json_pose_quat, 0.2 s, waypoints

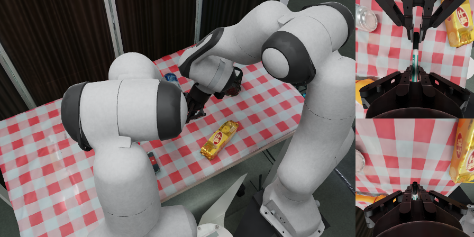R 423 -82 79, -6 50 -86, -99 -12 1, 13. L 413 8 78, 2 -17 -99, -99 -12 0, 14. Camera -221 270 1114, 52 -26 -82, -44 -90 0
{"right": {"position": [0.423, -0.082, 0.079], "rotation": [0.172, -0.720, 0.642, 0.198], "gripper": 0.013}, "left": {"position": [0.413, 0.008, 0.078], "rotation": [0.058, 0.746, -0.660, 0.064], "gripper": 0.014}}

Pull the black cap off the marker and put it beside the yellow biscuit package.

{"right": {"position": [0.429, -0.124, 0.078], "rotation": [0.168, -0.726, 0.638, 0.193], "gripper": 0.000}, "left": {"position": [0.414, 0.012, 0.076], "rotation": [0.057, 0.749, -0.657, 0.062], "gripper": 0.000}}
